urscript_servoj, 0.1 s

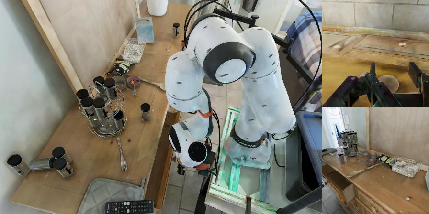R joints 28 30 2 -154 -107 158 127, 241 123 105, 20 -28 -94, -15 94 -31, 54. Camera 169 579 1074, 24 -60 -77, -93 -37 0
servoj([0.4808, 0.5161, 0.0281, -2.6875, -1.8744, 2.7640, 2.2234])
rq_move(99)

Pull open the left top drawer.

servoj([0.4749, 0.5203, 0.0267, -2.6859, -1.8732, 2.7534, 2.2199])
rq_move(98)
